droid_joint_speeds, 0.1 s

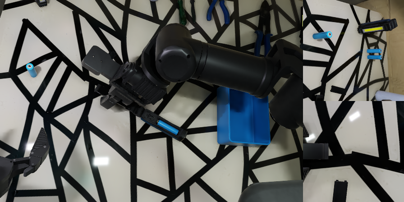R joints -66 -5 85 -78 -103 65 -40, 372 129 25, 12 21 -97, 86 -52 0, 43. L joints 61 10 48 -155 29 38 -32, 271 341 171, 78 -21 -58, -28 -96 -2, 108. Camera 150 204 853, 23 -22 -95, -5 -97 22

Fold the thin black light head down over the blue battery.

[0.02, 0.01, 0.03, 0.03, 0.07, -0.03, 0.05, 0.61, 0.00, 0.00, 0.00, 0.00, 0.00, 0.00, 0.00, 0.00]
